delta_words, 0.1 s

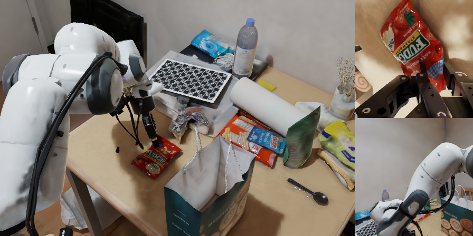R -72 933 790, 29 84 -46, -9 51 86, 28. Camera 971, 0 72 70, 100 0 0

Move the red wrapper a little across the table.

R right 0 close 22
